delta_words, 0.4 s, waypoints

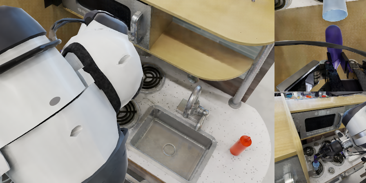R -221 748 563, -63 51 59, -69 -1 -72, 21. Camera 911, 0 86 51, 100 0 0

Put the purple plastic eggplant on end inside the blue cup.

R left 3 down 33 near 2 tipaway 0 close 21
